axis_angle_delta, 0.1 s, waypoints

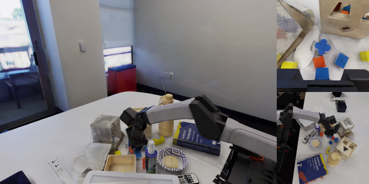R 600 24 47, 44 -28 -85, -53 -85 1, 26. Camera 174 512 619, 60 -71 -37, -77 -63 -2

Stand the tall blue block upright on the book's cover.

position: 0.0 -1.1 7.3; rotation: 0.11 -0.99 0.08 1.0; gripper: 1.9
